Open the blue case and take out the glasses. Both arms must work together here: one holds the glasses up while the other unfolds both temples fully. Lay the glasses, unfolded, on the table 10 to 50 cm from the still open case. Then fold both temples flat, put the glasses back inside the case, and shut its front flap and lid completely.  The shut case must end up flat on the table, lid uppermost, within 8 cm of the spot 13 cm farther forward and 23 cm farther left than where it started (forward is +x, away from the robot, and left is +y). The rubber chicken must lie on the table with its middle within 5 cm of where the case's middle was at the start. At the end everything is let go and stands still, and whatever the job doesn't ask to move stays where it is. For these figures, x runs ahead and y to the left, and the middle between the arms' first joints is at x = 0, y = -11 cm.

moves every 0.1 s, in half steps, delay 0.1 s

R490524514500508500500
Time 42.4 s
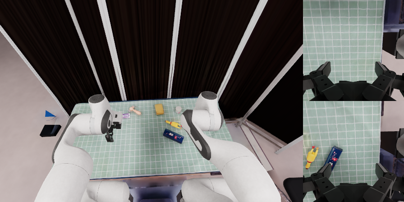C550 R562709361499600497501497400085e564623245 L437708357501600498503498400085e439624240

R478548529500518500500
R471566540501520498500
R481540526501510498500
R484530521502512501500
R481538526502518501500
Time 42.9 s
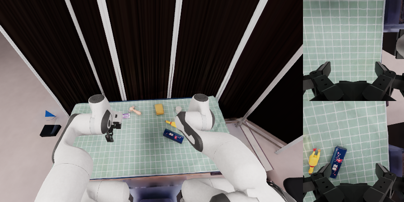C550 R557719367499600497488497401085e563619256 L437708357501600498503498400085e439624240

R474562536501518498500
R481544526500512500500
R485532525502512501495
R483534526502518501495
R472560534501520498500
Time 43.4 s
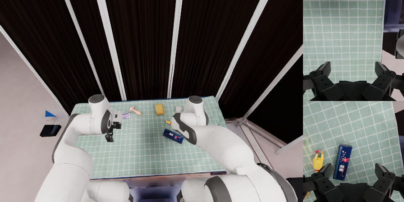C550 R552730374499600499474499404082e561616267 L437708357501600498503498400085e439624240

R481544526500512500500
R485534525500512500500
R483538526501518498500
R472562536501518498500
R485542525500510500500
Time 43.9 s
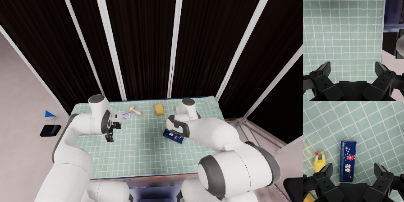C550 R546743381499600499459499409080e560615282 L437708357501600498503498400085e439624240

R492534521500506500500
R491538518
R480556522501504498500
R487540517
R494522513
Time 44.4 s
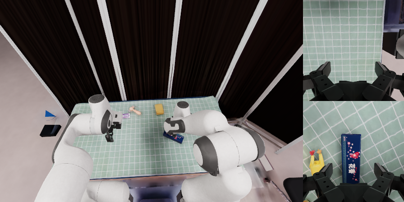C550 R542755386500600499454499411080e560617298 L437708357501600498503498400085e439624240

R496520507
R494530507
R495526509
R496514507
R497512505
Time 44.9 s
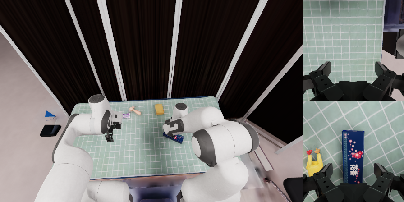C550 R541761388500600499454499411080e560619305 L437708357501600498503498400085e439624240

R497516505
R497516505
R498514506
R499510504
R499506504
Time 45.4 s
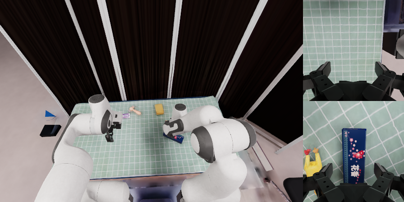C550 R541764389500600499454499411080e560620308 L437708357501600498503498400085e439624240

hold
hold
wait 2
R498520499
R496538499
R496534501
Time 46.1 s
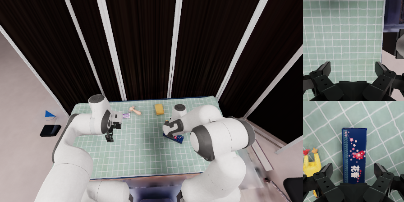C550 R540766389500600499454499411080e560621310 L437708357501600498503498400085e439624240

R498524501
R499516502
R498522499
R498520501
R499512504
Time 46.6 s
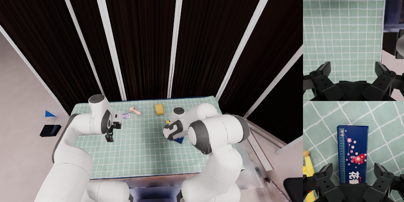C550 R540773389500600499454499411080e560624317 L437708357501600498503498400085e439624240

R499510502
R500514500
R499516502
R499512502
R499506502
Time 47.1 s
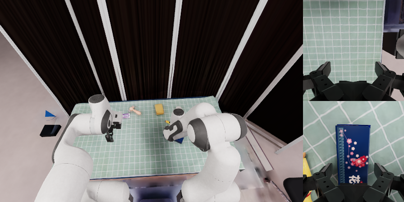C550 R540777389500600499454499411080e559626320 L437708357501600498503498400085e439624240

hold
hold
hold
R500500500500502500460
R500500500500502500460
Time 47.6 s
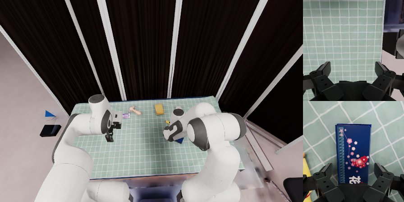C550 R540777389500600499454499411078e559626321 L437708357501600498503498400085e439624240

R500500500500500500460
R500500500500500500460
R500500500499500502460
R500500500499500502460
R500500500500500500460
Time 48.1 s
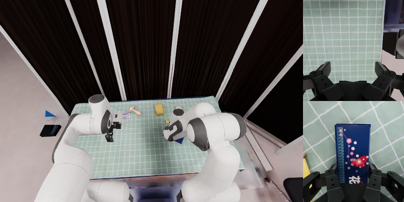C550 R540777389500600499453499412050e559626320 L437708357501600498503498400085e439624240

R500500500500500500460
hold
hold
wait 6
R498466499
R498432501
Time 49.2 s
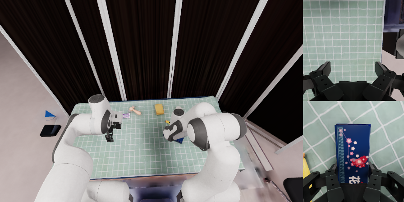C550 R540776389499600499453499412050e559626320 L437708357501600498503498400085e439624240

R472426505500492500490
R447450506500486500490
R455490505498490499490
R460500510498490499490
R452498516501486498490
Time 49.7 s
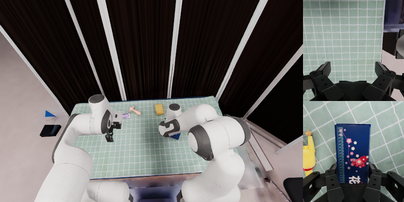C550 R531765391499600499461499408050e558622312 L437708357501600498503498400085e439624240

R427498518500482500490
R448498509500488500490
R460498512500490500490
R453500514501486498490
R425500517499482498490
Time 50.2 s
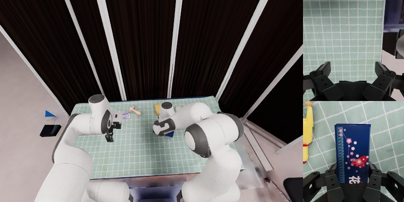C550 R517764394499600500474500403050e555624316 L437708357501600498503498400085e439624240

R449500511499488498490
R461498514501490498490
R453498514501484498490
R425500517500482500490
R449500511500490500490
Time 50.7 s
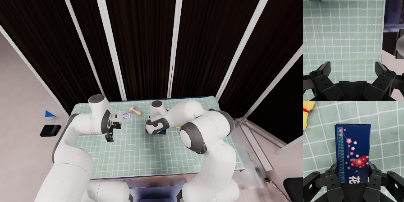C550 R501765397499600499489499401050e551627321 L437708357501600498503498400085e439624240

R461500514501488498490
R453498514501484498490
R423498519501482498490
R449498511499488498490
R461508513499488498490
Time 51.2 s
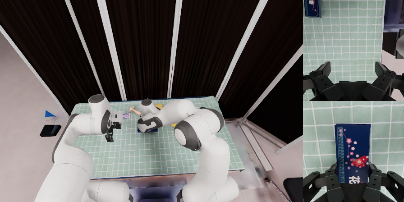C550 R486765400499600499502499400050e546632327 L437708357501600498503498400085e439624240

R459514514500486500490
R449516513500488500490
R474524505
R498526506
R503530503
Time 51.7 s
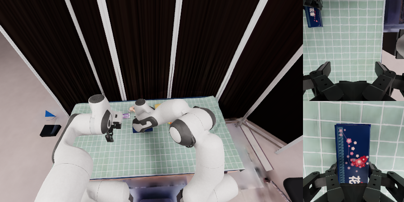C550 R477769403499600498511498401050e542638332 L437708357501600498503498400085e439624240

R495524503
R495514503
R499508504
R499510502
R498514501
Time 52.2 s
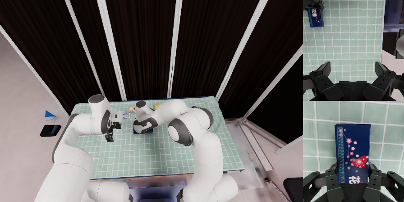C550 R477774403499600498511498401050e541640335 L437708357501600498503498400085e439624240

R499514502
R499512502
R499506502
hold
hold
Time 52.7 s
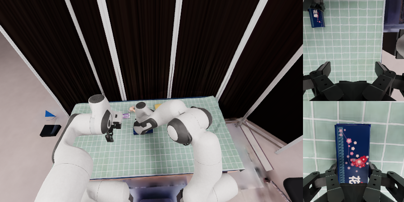C550 R477777403499600499511499401050e540642336 L437708357501600498503498400085e439624240

hold
hold
hold
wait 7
R499500502502500501520
R499500502502500501520
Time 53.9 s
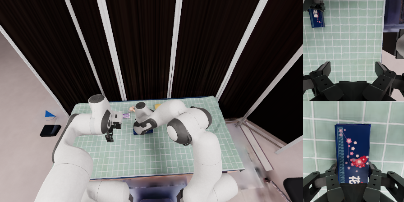C550 R477777403500600499511499401050e540642336 L437708357501600498503498400085e439624240

R500502500500500500520
R503500497498500499512
R502496499
R500496500
hold
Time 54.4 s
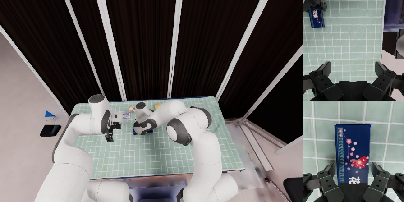C550 R477777403500600499511499401070e540642335 L437708357501600498503498400085e439624240

hold
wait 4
R500466500
R500432500
R508414500
R517426498
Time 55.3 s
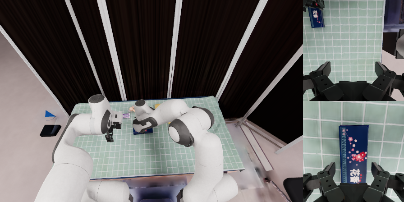C550 R477768404499600499511499401070e542638332 L437708357501600498503498400085e439624240

R540462504500510500500
R561480510500518500500
R552490508500514500500
R547494508502514501500
R553496510502516501500
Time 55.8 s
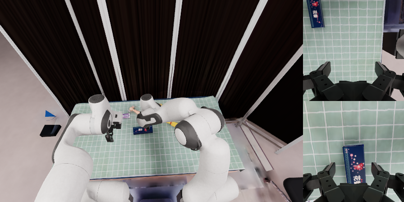C550 R488759405500600499501499400070e547631326 L437708357501600498503498400085e439624240

R571496513502518499500
R573496515500518500500
R563496511500518500500
R563496511502518501500
R567496512502518501500
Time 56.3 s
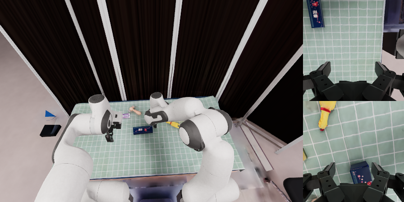C550 R506758409500600499484499401070e552629324 L437708357501600498503498400085e439624240

R567496512500518500500
R567496514500518500500
R567496514502518501500
R565496511502518501500
R565496511500518500500
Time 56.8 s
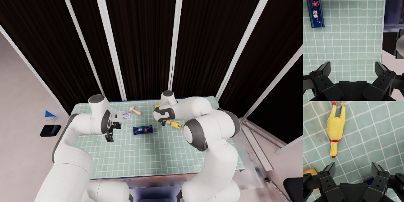C550 R524757413499600499467499406070e556627322 L437708357501600498503498400085e439624240

R565500513500516500500
R561502512501514498500
R549504511501512498500
R531504508502510501500
R521510508
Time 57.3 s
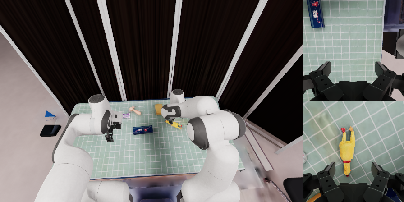C550 R540758416500600499454499411070e560627322 L437708357501600498503498400085e439624240

R519514505
R520516503
R515512504
R513510506
R511510505
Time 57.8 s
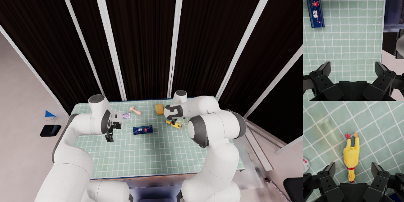C550 R544761416499600500453499412070e561628324 L437708357501600498503498400085e439624240

R511510505
R511508505
R509506505
R505502503
R503500503
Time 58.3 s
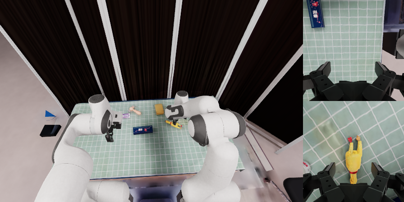C550 R547763417499600500453499412070e562629325 L437708357501600498503498400085e439624240

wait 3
R499524502
R498542501501504498500
R498540501
R497528503
R499518504500502500500
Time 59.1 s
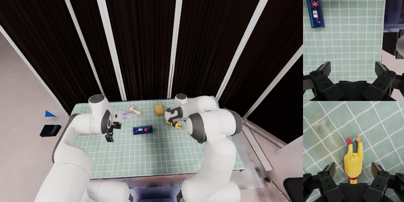C550 R546770417500600500452500413070e561632329 L437708357501600498503498400085e439624240

R499526502
R499524504500502500500
R499514504
R499510502
R500514500
